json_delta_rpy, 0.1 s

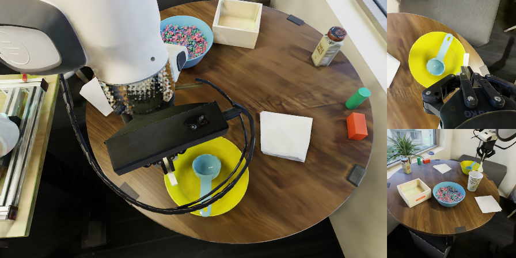R 569 -225 135, 10 -27 -96, -94 -33 -1, 9. Camera 604 -373 563, 3 45 -89, 100 -7 0

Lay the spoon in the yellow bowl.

{"arm": {"position": {"x": 3.0, "y": -2.9, "z": 1.2}, "rotation": {"roll": -0.6, "pitch": -0.2, "yaw": 0.1}, "grip": 0.00}}
